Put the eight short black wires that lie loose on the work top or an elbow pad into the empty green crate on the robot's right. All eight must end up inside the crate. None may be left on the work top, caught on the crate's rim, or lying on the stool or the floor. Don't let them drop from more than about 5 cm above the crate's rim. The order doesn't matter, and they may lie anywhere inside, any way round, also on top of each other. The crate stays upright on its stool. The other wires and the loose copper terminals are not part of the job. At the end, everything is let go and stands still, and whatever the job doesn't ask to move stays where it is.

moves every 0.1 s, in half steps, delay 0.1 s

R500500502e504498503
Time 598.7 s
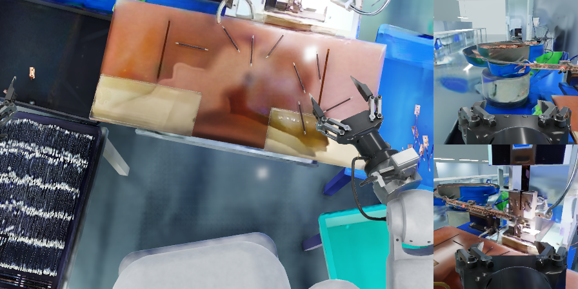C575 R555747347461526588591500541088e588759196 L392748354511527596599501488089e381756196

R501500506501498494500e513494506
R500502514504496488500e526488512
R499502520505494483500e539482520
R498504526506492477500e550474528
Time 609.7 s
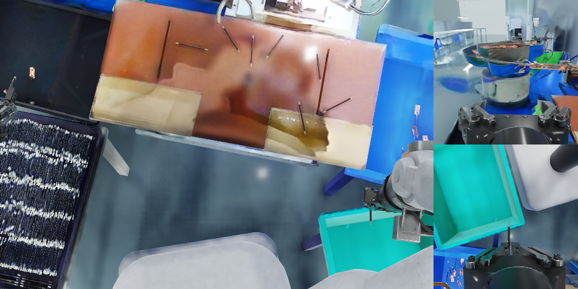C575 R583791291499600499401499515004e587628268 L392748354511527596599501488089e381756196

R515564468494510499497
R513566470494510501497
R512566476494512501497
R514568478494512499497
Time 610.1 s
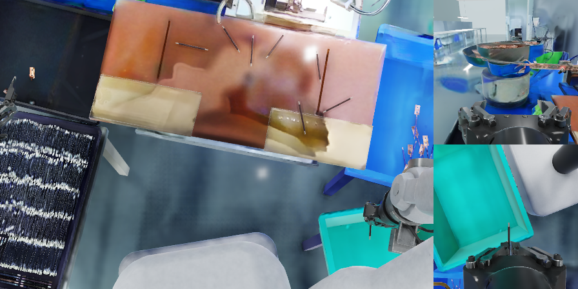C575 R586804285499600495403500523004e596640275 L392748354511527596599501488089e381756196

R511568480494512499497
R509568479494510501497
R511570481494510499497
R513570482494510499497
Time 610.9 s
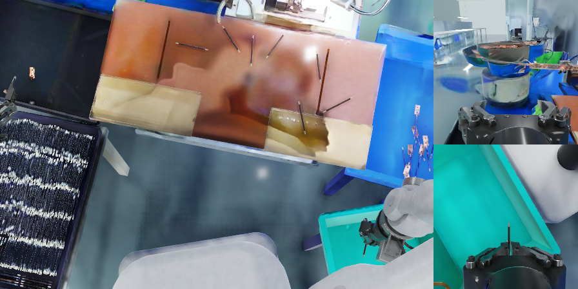C575 R589830277498599488407503537004e613666279 L392748354511527596599501488089e381756196

R507530493498504500497
R505524495e508524501
R505520497
R503518496500502500497
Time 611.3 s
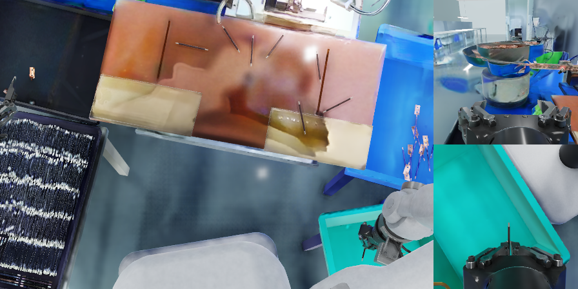C575 R591835276498599487408503538004e616673278 L392748354511527596599501488089e381756196

R503516496
R504514499
R504512499
R502510498498500498525
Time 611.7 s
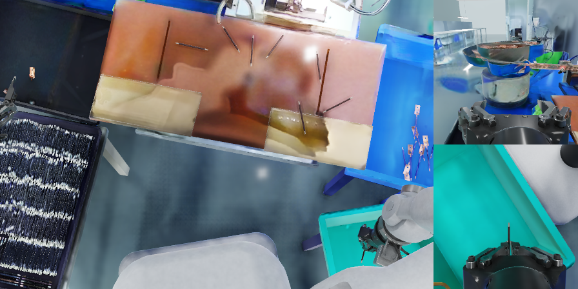C575 R591838275497599487408503539004e617676277 L392748354511527596599501488089e381756196

R502510498498500498525
R500506498500502500520
R502504498500502500505
hold
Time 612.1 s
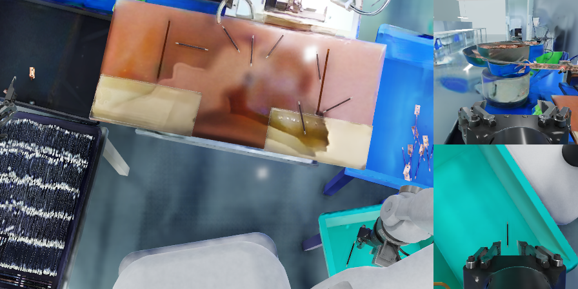C575 R591839274498599486408504540027e617677277 L392748354511527596599501488089e381756196

hold
R498472510
R495444517500504500500
R489412533502510500500
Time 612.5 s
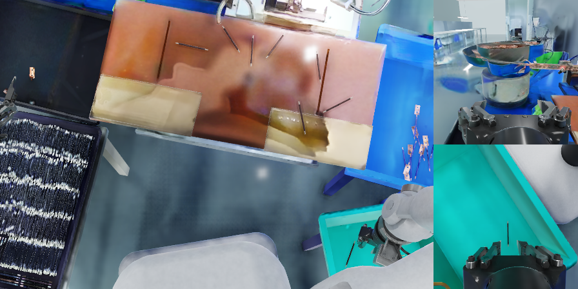C575 R591836276498599486409504541027e615673277 L392748354511527596599501488089e381756196

R487394532504516499500
R488388539504518499500
R484388534502520498500
R488388539505520497500
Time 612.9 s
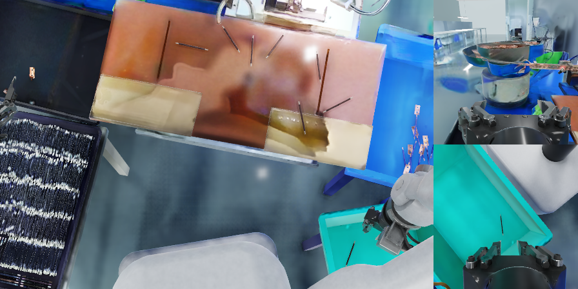C575 R589815283498599488414504551027e604651277 L392748354511527596599501488089e381756196

R486386536504518499500
R485388542504518499500
R486392548507520497500
R484400562505518497500
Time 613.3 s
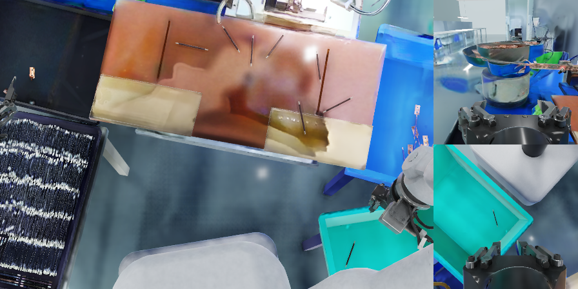C575 R587789292498600492424504565027e588630268 L392748354511527596599501488089e381756196

R478408573504518499500
R481434580506514499500
R484458572505512497500e457484513
R486470565502510498500e464492523
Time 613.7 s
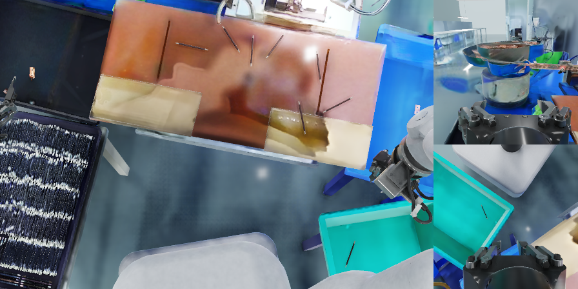C575 R583776304498600494432503573027e578622264 L392748354511527596599501488089e381756196

R485480569502510498500
R484488572502512498500
R482492572503510496500
R482500572503510496500
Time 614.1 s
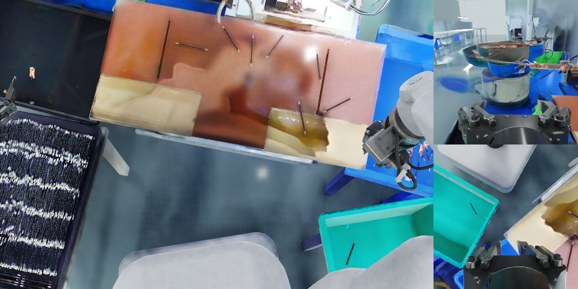C575 R579772320499600496440502580027e572622271 L392748354511527596599501488089e381756196

R481508572502510498500e495520544
R482510572502512498500e499524544
R480510574502512498500
R483512568502510498500
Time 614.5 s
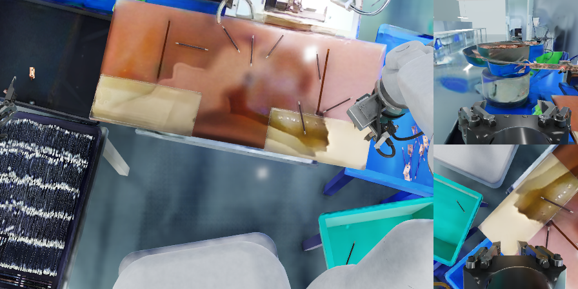C575 R575773334499600497447502585027e569626280 L392748354511527596599501488089e381756196

R484512560502508498500
R489508545502506498500
R490506537502506500500
R491506531
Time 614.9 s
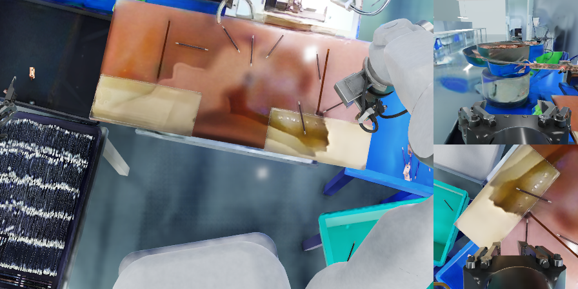C575 R573775343500600499452501588027e567629286 L392748354511527596599501488089e381756196

R494506527500504498500
R495504521
R493502517500502500500
R493502517
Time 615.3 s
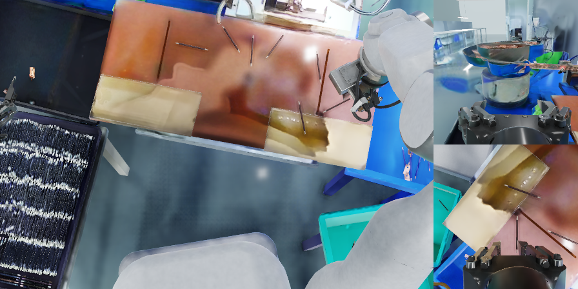C575 R572776347501600499454501589027e566631290 L392748354511527596599501488089e381756196

R493504517502502500500
R494504515
R494502513500502500500
R496500510
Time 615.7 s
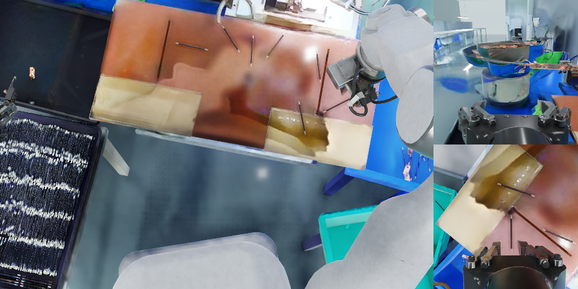C575 R571777350500600500455501589027e565632291 L392748354511527596599501488089e381756196

R497500504
hold
hold
R490520498500500500489
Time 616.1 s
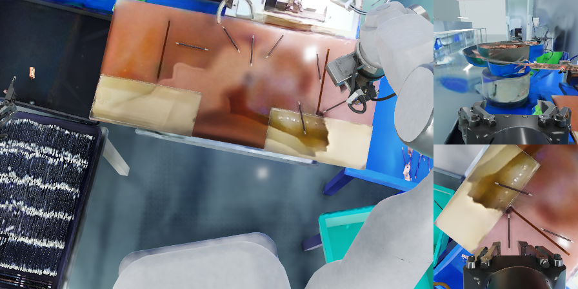C575 R571777351501600500455501589027e565633292 L392748354511527596599501488089e381756196

R482540497500498500489
R485544494498498500492
R495536495
R498522500
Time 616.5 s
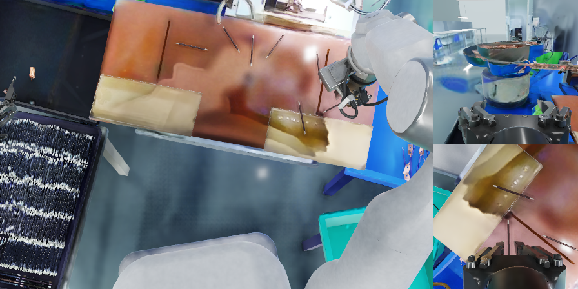C575 R569783350501600499455501589017e564635295 L392748354511527596599501488089e381756196

R500514502
R500506502502500502483
R500502500502500502483
R500502498500500500491
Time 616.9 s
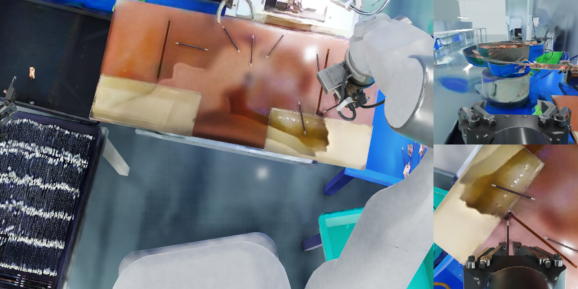C575 R568786350500600500455500589003e564637297 L392748354511527596599501488089e381756196

hold
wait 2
R500488500
R500474500
R507448481
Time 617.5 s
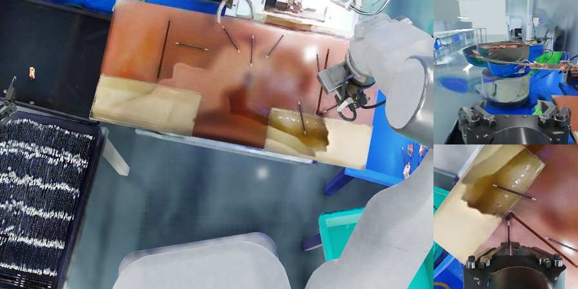C575 R569783350501600500455501589004e565635294 L392748354511527596599501488089e381756196

R512430459
R509454469
R502486488
R501500496
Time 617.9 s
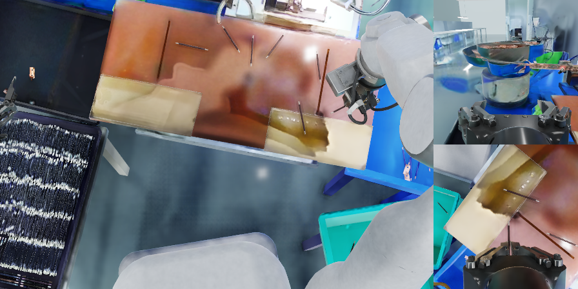C575 R570775346500600500455500589004e565629287 L392748354511527596599501488089e381756196

hold
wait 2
R511498471498494500497
R519496444498490502497
R519498428497490504497
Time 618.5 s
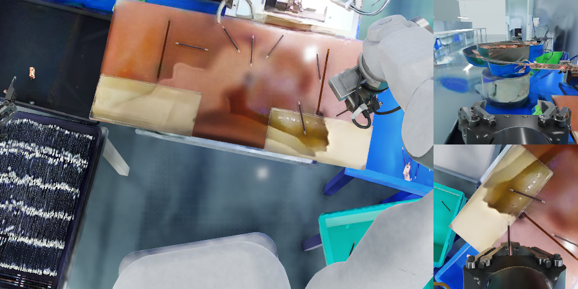C575 R572774340501600499451501587004e566627284 L392748354511527596599501488089e381756196

R518498426498490502497
R518498428498490502497
R518500428497490504497
R518500428497492504497
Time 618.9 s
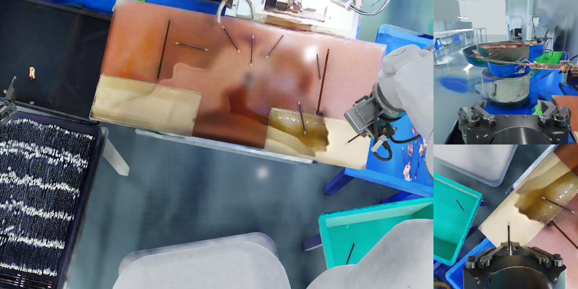C575 R576774328500600498445502583004e570624277 L392748354511527596599501488089e381756196

R518500428496492501497
R515506430496490501497
R515514430497490504497
R515516430497490504497
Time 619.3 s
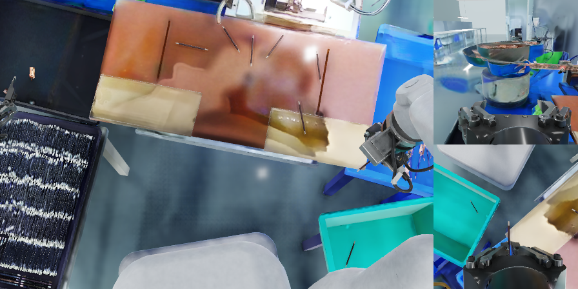C575 R581775312500600496438503578004e575622268 L392748354511527596599501488089e381756196

R515524431497490504497
R514532435497490504497
R514536437498492502497
R513544445498490502497
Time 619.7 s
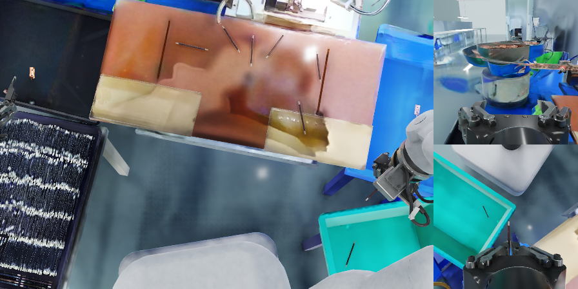C575 R586781299499600494432504573004e581624265 L392748354511527596599501488089e381756196

R510552449497490504497
R510556451496492501497
R509560457496490501497
R506564460497490504497
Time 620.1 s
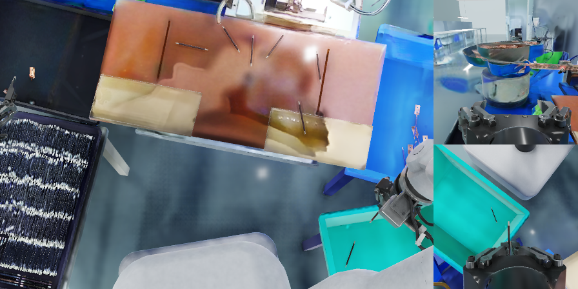C575 R588792290499600492426504567004e589630268 L392748354511527596599501488089e381756196

R508564465497490504497
R509566471496490501497
R508568477498490500497
R507568481498490502497
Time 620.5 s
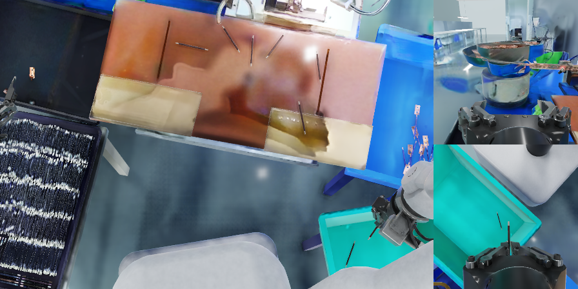C575 R590805284498600491421504561004e598641274 L392748354511527596599501488089e381756196

R505568481498490502497
R507570483498490502497
R505570479498490502497
R509570481498490502497
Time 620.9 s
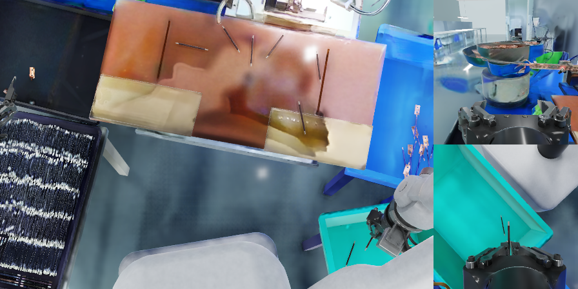C575 R590817280498599489416504555004e605653278 L392748354511527596599501488089e381756196

R507564483498492502497
R508556487498492500497
R506544491500494500497
R503536492500496500497
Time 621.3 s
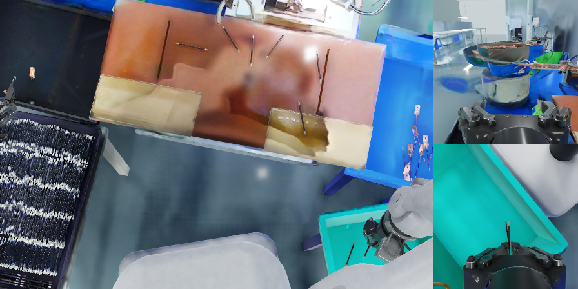C575 R592830276498599487413504549004e613667279 L392748354511527596599501488089e381756196

R503530492
R503524496
R502520498500498500497
R502518498
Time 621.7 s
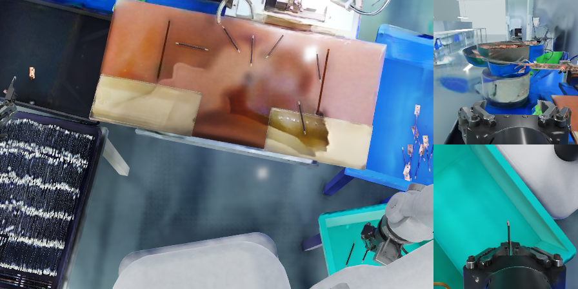C575 R592835275498599487412505547004e615672278 L392748354511527596599501488089e381756196

R503516496
R503514496
R500510500
R500508500500498500525
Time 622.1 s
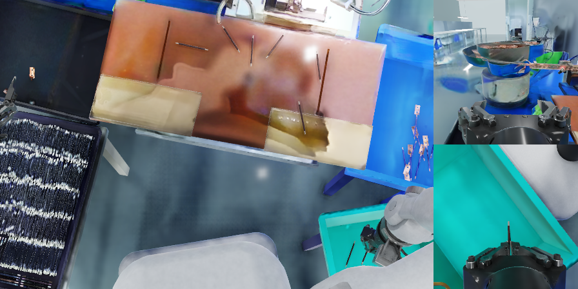C575 R592838274498599486412505547004e617675277 L392748354511527596599501488089e381756196

R500510500500498500525
R500508500500500500520
R500502500500502500505
hold
